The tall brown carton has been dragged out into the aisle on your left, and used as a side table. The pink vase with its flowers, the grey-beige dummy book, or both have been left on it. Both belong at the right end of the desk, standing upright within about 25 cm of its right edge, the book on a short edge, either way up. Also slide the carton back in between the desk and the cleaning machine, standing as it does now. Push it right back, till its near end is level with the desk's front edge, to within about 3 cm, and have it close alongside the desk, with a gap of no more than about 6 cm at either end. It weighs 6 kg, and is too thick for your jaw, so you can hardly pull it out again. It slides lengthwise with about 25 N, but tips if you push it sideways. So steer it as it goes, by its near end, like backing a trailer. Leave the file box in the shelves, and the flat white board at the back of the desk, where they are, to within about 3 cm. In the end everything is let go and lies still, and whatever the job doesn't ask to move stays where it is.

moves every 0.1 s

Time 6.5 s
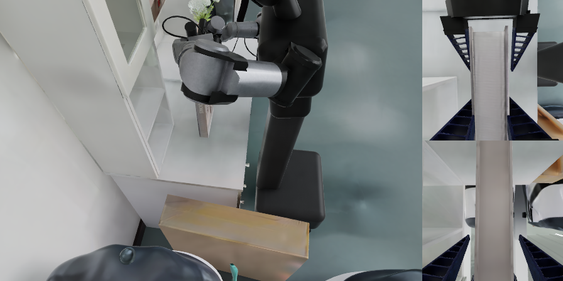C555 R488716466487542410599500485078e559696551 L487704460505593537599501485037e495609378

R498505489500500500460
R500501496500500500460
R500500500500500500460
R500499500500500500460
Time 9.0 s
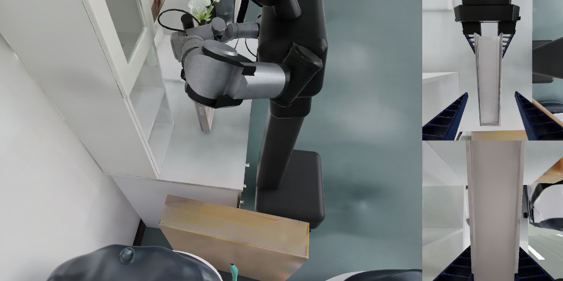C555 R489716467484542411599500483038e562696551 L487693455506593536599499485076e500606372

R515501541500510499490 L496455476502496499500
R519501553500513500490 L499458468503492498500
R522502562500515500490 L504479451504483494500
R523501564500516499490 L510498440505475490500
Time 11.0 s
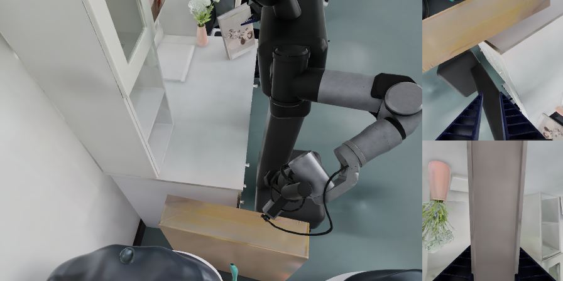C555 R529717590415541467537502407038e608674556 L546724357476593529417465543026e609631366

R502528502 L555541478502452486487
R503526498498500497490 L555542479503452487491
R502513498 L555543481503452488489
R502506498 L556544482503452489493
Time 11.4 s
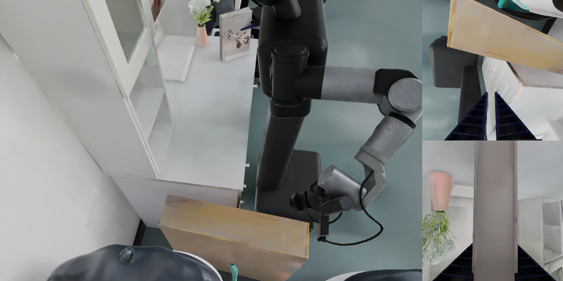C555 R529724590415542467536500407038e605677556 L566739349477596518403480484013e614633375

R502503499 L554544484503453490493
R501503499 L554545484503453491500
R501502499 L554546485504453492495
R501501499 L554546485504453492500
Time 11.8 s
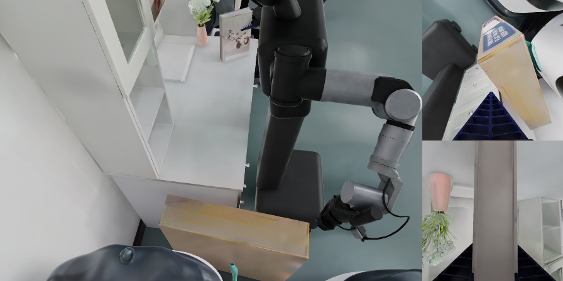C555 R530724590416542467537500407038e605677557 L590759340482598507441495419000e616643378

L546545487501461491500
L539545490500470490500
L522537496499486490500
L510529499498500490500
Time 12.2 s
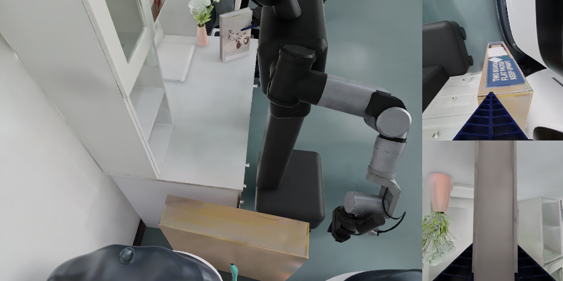C555 R530725590416542467537500407038e605677557 L603774336493600502473500404000e614652376

L501515501499503495500
L499505503
hold
hold
R500500500500500500539 L499511501
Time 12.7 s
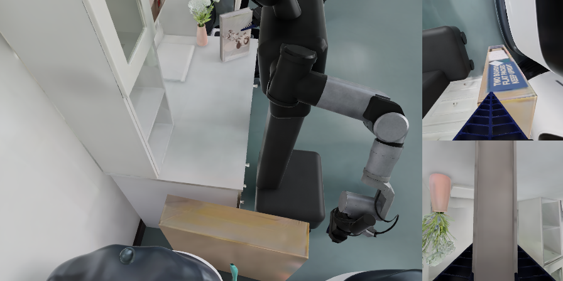C555 R530725590416542467537499407040e605677557 L603778336498600501470500405000e613655373

R500500500500500500539 L498521501
R500500500500500500533 L495536502499500500500
R500500500500500500513 L496546502
R511495504 L494553504
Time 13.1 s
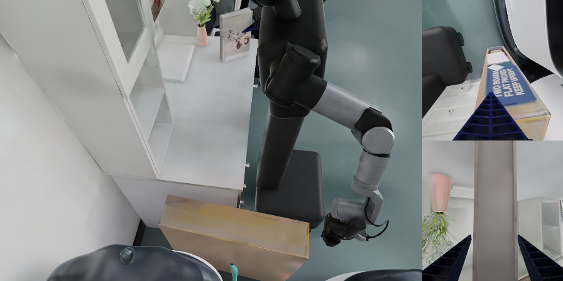C555 R531724590416542466537499407075e605676557 L602793336498600500469499405000e607668372

R522489509 L494554502
R534483516 L492550503
R540480518 L490546503499498500500
R535483516 L489538504
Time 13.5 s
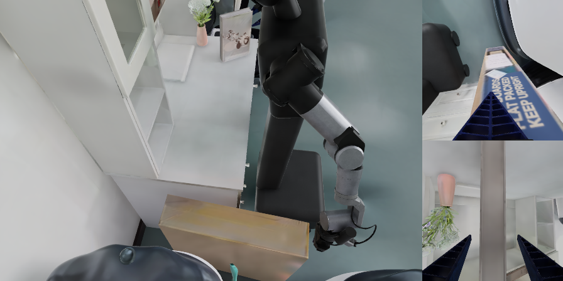C555 R544718595416542465538499407075e605671560 L598813337498600499469498405000e594686372

R526487513 L488532505
R513494508 L487519504
R503498504 L486509505
Re502495501 L493503502
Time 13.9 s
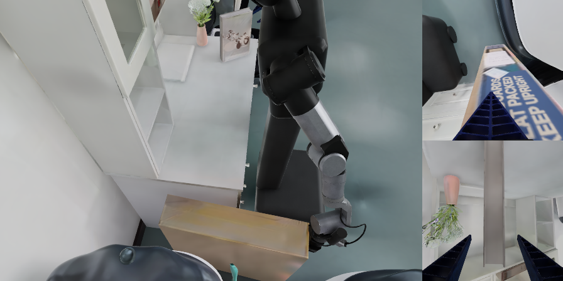C555 R549715597416542466537499407075e604668563 L593820338498600499471498404000e585693371

Re503495501 L499501502
R501502499
R500500500
hold
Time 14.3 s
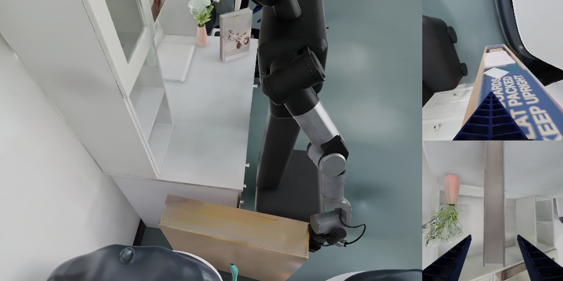C555 R549715597416542466537499407075e605667563 L593820338498600499471498404000e585693371

hold
hold
hold
hold
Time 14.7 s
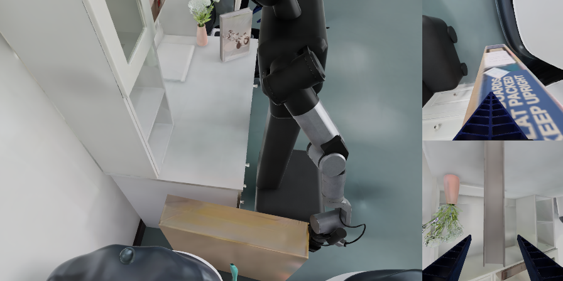C555 R549715597416542466537499407075e605667563 L593820338498600499471498404000e585693372

hold
hold
L496500505
L491500510
L491500510
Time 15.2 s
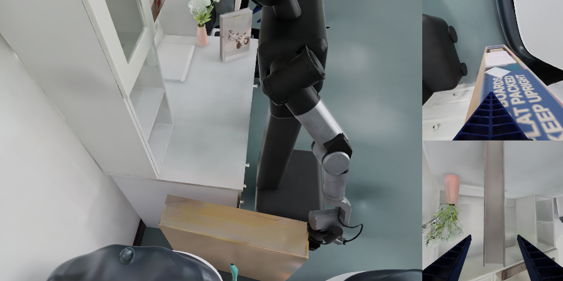C555 R549715597416542466537499407075e605667563 L593819340499600498472498404000e588692373

L485501511501502502500
L480502511501502503500
L477502513502502503500
L473503514502502503500
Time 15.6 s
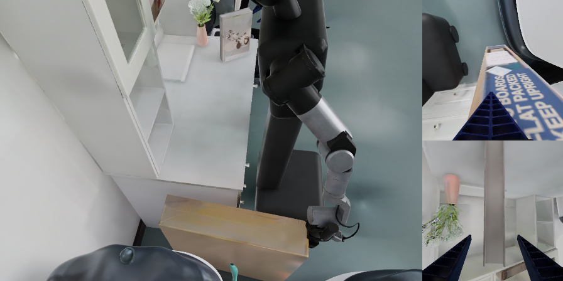C555 R549715597416542466537499407075e605667563 L592819342500600498473498404000e591690373

L471503511502502504500
L469503510502502505500
L470503509501502505500
L471502508501502504500
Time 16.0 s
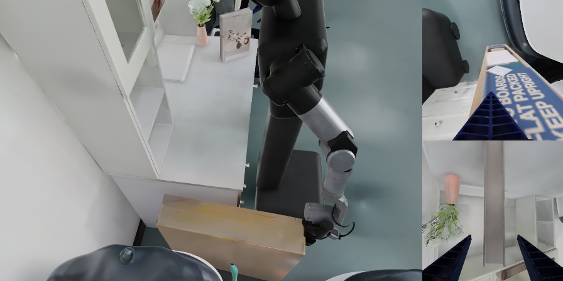C555 R549715597416542466537499407075e605667563 L589819345499600499473499404000e592689374

L472502508501502504500
L472502507501502504500
L471502507501502505500
L470502507501502505500
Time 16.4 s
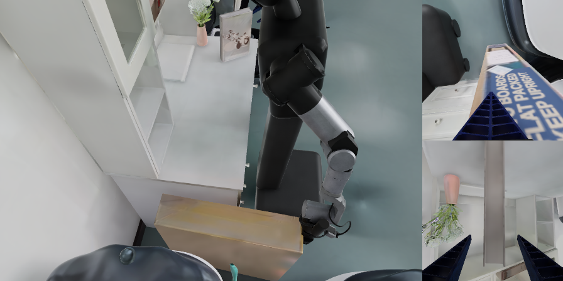C555 R549715597416542466537499407075e605667563 L587819346499600499474499404000e593688374

L470502508501502505500e498499495
L471502508501502504500e498498494
L471501508501502504500
L470501508500502505500
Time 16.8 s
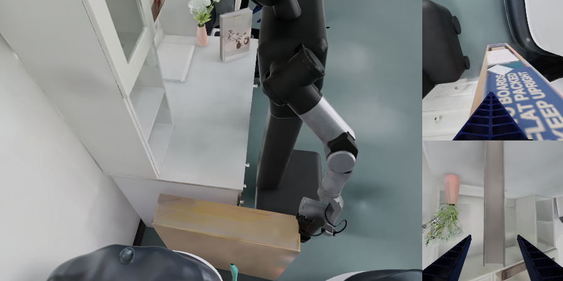C555 R549715597416542466537499407075e605667563 L585819348498600500475499403000e593688372

L470501507500502505500
L471501506501502504500
L472501506501502504500
L470501506501502505500
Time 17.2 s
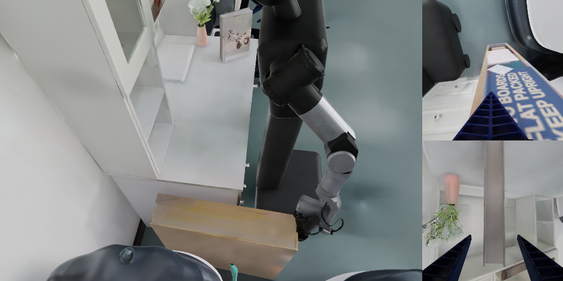C555 R549715597416542466537499407075e605667563 L582819349498600500475499403000e594687372

L468501507500502505500
L469501507500501505500
L468501507501502506500
L469501506501502505500
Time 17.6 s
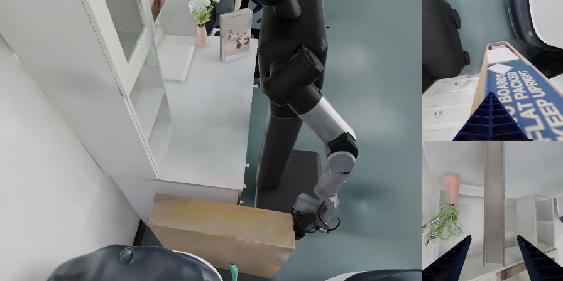C555 R549715597416542466537499407075e605667563 L579820351497600500475499403000e594687372

L469501506500501505500
L467501507500502505500
L466501508501502506500
L467501508501501506500
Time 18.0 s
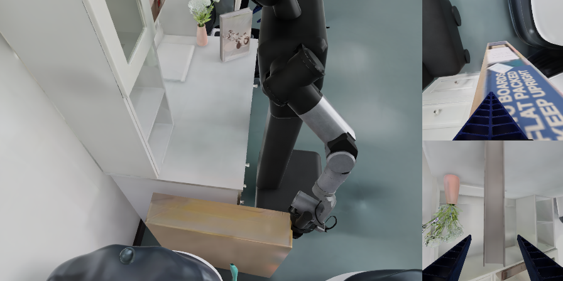C555 R549715597416542466537499407075e605667563 L577820352496600500476499403000e594687372

L469501507500501505500
L468500507500502505500
L466500508501502505500
L467500508501502505500
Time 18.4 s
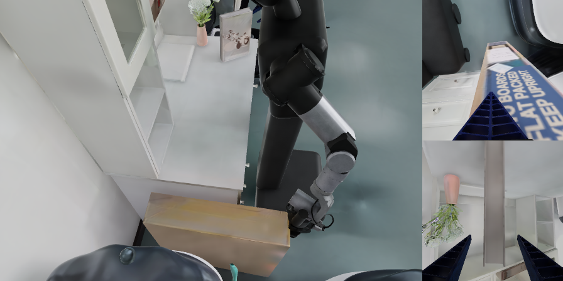C555 R549715597416542466537499407075e605667563 L575820353497600500476499403000e594687372

L468501507500502505500
L467501507500501505500
L465500508501501505500
L464500508501502506500
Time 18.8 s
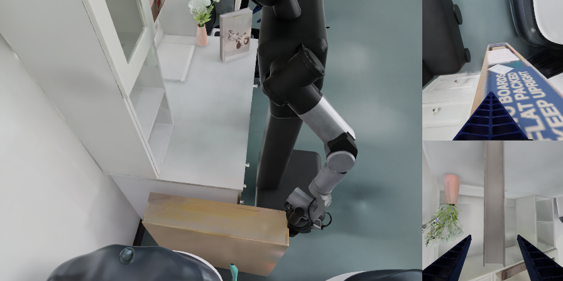C555 R549715597416542466537499407075e605667563 L574820354498600500477500403000e594688373

L463500508500502507500
L464500507500501506500
L465500506500501506500
L465500505500502506500
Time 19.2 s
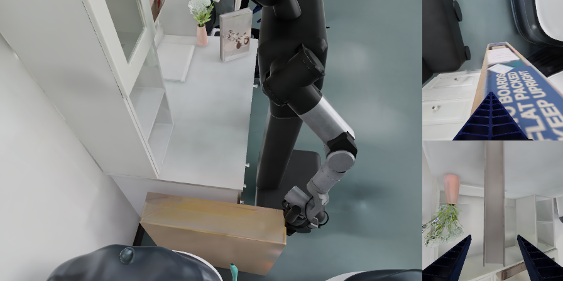C555 R549715597416542466537499407075e605667563 L571820355497600500477499403000e594688374

L464500506500502506500
L463499506500501506500
L462499507500501506500
L462499506500502506500
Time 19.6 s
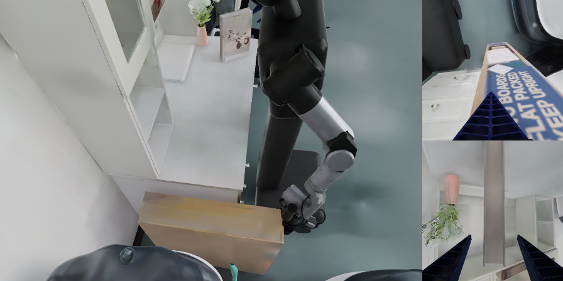C555 R549715597416542466537499407075e605667563 L569820356498600500477499403000e593689375

L463499506501502506500e493504495
L463499505500501506500e492503495
L464499505500502506500
L462499505500503507500
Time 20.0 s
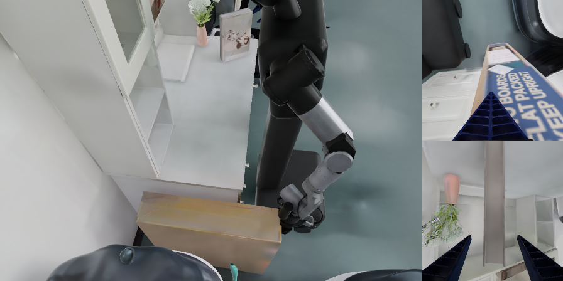C555 R549715597416542466537499407075e605667563 L567820357498600500478500402000e593689374

L461499505500503507500
L462499505500502506500
L463498505500501506500
L463498505500502506500
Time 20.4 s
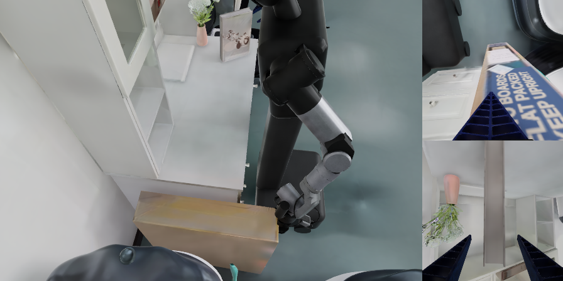C555 R549715597416542466537499407075e605667563 L564820357498600500477499403000e592690374

L463498505500502506500
L463498505500501506500
L458498505500502507500e492505497
L458499505501502507500
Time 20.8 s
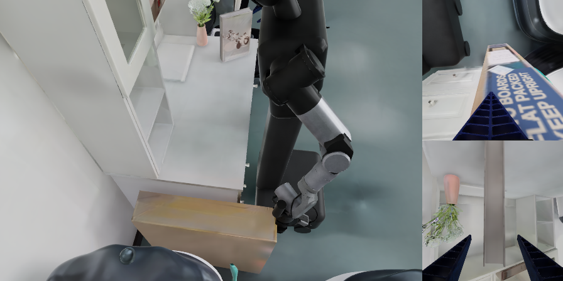C555 R549715597416542466537499407075e605667563 L562820358499600500478500402000e591690374

L460498505500503507500
L455498506500502508500e491506498
L455498506501502508500
L459498505500503508500
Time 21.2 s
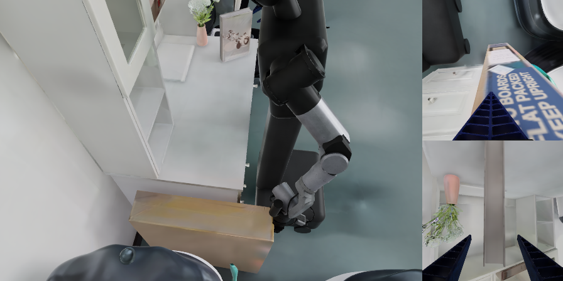C555 R549715597416542466537499407075e605667563 L559820359498600500478500402000e590691373

L463498504500502507500
L460498503499502507500e492506499
L461498504500502507500
L461497505500503507500
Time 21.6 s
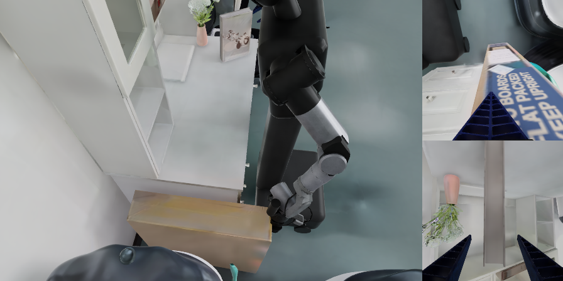C555 R549715597416542466537499407075e605667563 L557821359498600500478500402000e589691373

L462497504500503506500
L465497504500502506500
L466497504500502506500
L466497504500501507500
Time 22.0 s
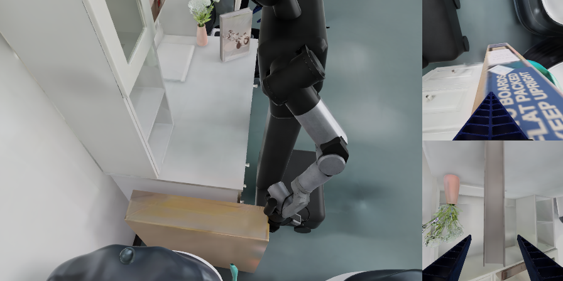C555 R549715597416542466537499407075e605667563 L555821359498600500477500403000e588692373

L466497504500501507500
L467497504500502507500
L469497504500502506500
L470497504500502506500
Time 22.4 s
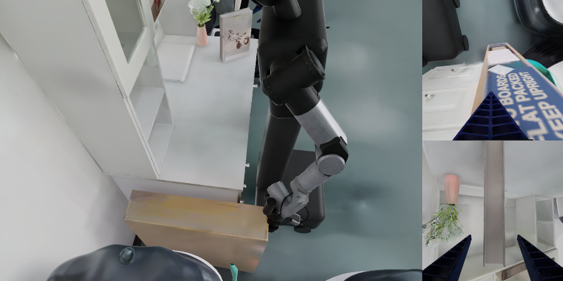C555 R549715597416542466537499407075e605667563 L554821359498600500477499403000e588692373

L470497504501502507500
L470497503501502507500
L472497502500502506500
L474497501499501505500
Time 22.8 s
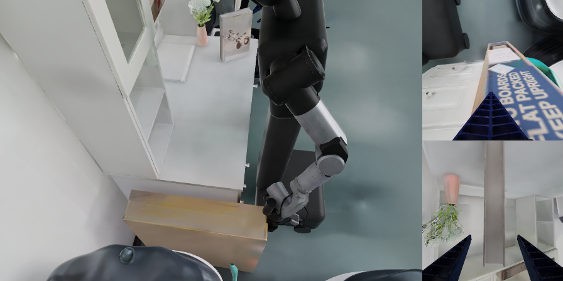C555 R549715597416542466537499407075e605667563 L553820360497600501477500403000e588692373

L473497501499501505500
L473497502500502506500
L472497502500502506500
L472497501500502506500
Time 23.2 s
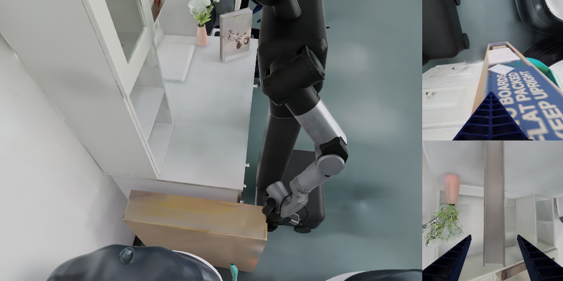C555 R549715597416542466537499407075e605667563 L553820360497600501477500403000e588692373

L473497501500501506500
L473497501499502506500
L473497501499502505500
L472497502500501506500
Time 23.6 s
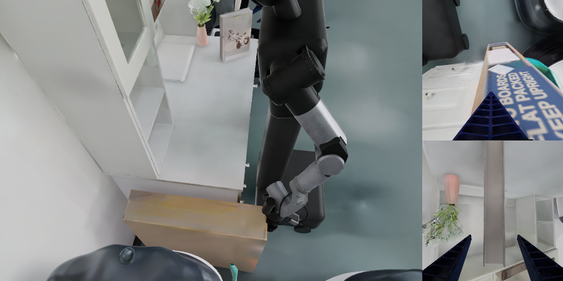C555 R549715597416542466537499407075e605667563 L553820360498600500477500403000e588692373

L471497502500501506500
L472497501500502506500
L472497501500502506500
L472497501499502506500
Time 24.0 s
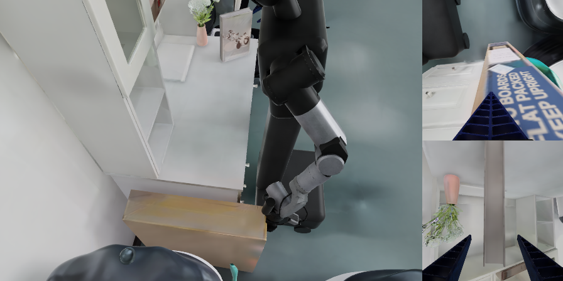C555 R549715597416542466537499407075e605667563 L553820360497600501477500403000e588693373

L473498501499502506500
L472497502500501506500
L472497502500501506500
L473497502500501506500
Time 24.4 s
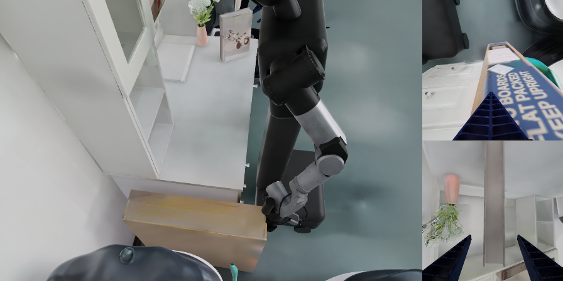C555 R549715597416542466537499407075e605667563 L552820360497600500477500403000e587693373

L473497502500502506500
L468497502500501506500
L464497502500500505500
L461497503500500506500
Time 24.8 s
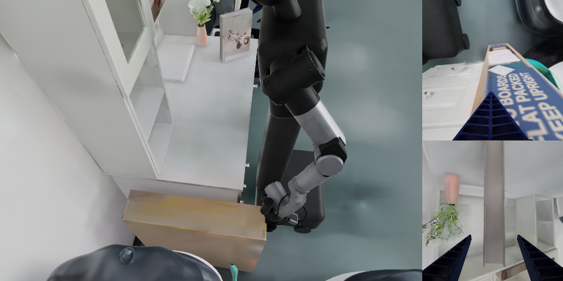C555 R549715597416542466537499407075e605667563 L552821359499600500479500402000e587693373

L460497503500501507500
L463497504500501507500
L454497505500502507500e489506499
L455496506500502507500
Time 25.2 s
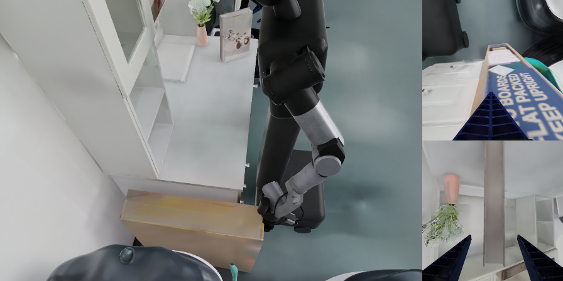C555 R549715597416542466537499407075e605667563 L548821360498600500479500402000e585694373

L459496505500502507500
L464496505500502507500
L466497504500501506500
L465497504500501506500
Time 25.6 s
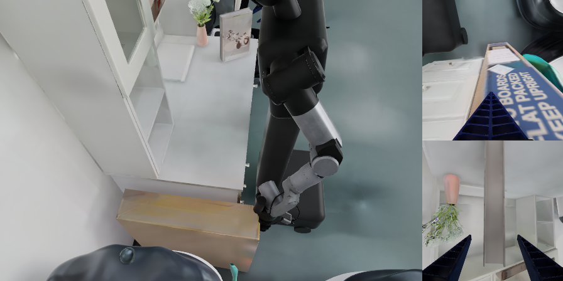C555 R549715597416542466537499407075e605667563 L545821360498600500479500402000e584695373

L463496505500502506500
L463496505500502506500
L458496506500502506500e489505497
L457496506500502507500
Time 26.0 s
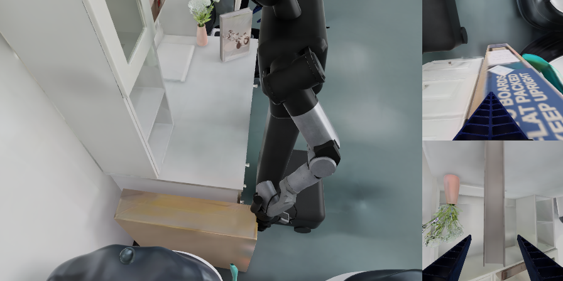C555 R549715597416542466537499407075e605667563 L543821360499600500480500402000e582696373

L459496506500503507500e490504498
L456496507500502507500
L453495507500502508500e487505496
L453495507501502508500e487504495
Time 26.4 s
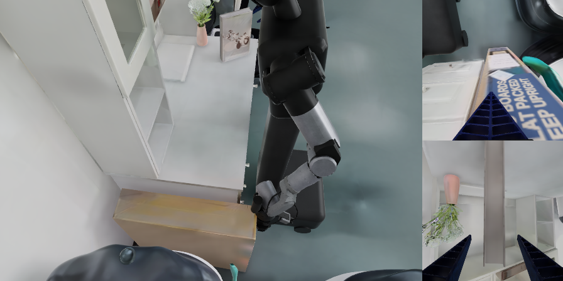C555 R549715597416542466537499407075e605667563 L545821360501600500480500402000e583696374

L435495509500503511500e480507494
L447495508500503509500e484506497
L417494511500504514500e475510495
L443495508500504509500
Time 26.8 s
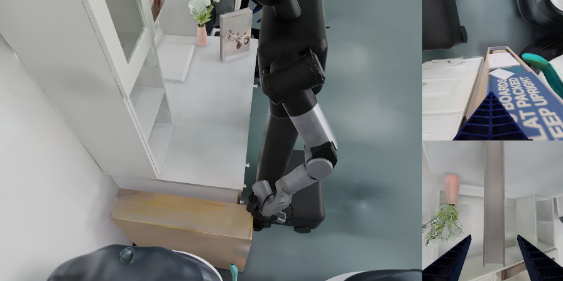C555 R549715597416542466537499407075e605667563 L540821360500600500481500402000e580697373

L442495510500504510500e483507499
L448494509501503509500
L429494512501504511500e478509498
L443494509500503509500
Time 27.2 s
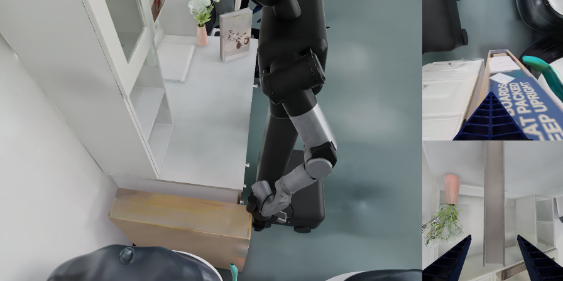C555 R549715597416542466537499407075e605667563 L540821360502600499480500402000e580697373

L424494512500504512500e476510498
L440494510501503510500
L422494513501503513500e475509498
L440493510500503510500e481506497
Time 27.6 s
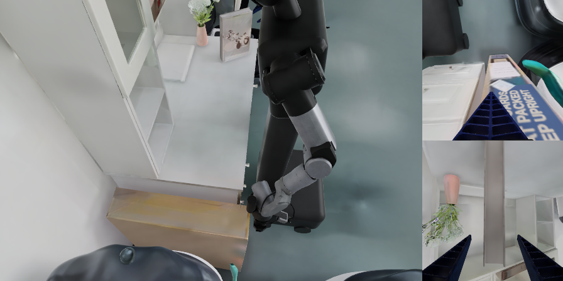C555 R549715597416542466537499407075e605667563 L544821360506600499481501402000e579697373

L404493515501504516500e469512497
L438493511501503511500
L500500500500500500500
L500500500500500500500
